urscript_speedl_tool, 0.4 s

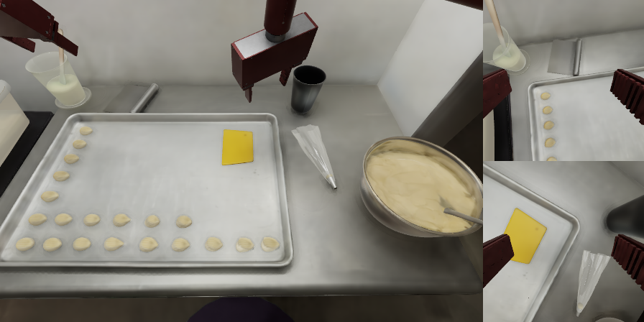R 62 360 477, 0 95 30, 88 -14 46, 92. L -410 262 485, 8 82 56, 99 0 -14, 92. Base. Head 0 54. Camera 534, 0 82 58, 100 0 0

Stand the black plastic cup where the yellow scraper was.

speedl(in_tool([0.035, 0.263, 0.063, 0.08, -0.37, -0.57]), a=5) # right
rq_move(0) # right
speedl(in_tool([0.000, 0.000, 0.000, 0.00, 0.00, 0.00]), a=5) # left
rq_move(0) # left
set_base([0.000, 0.000, 0.000])
set_head([0.00, 0.00])
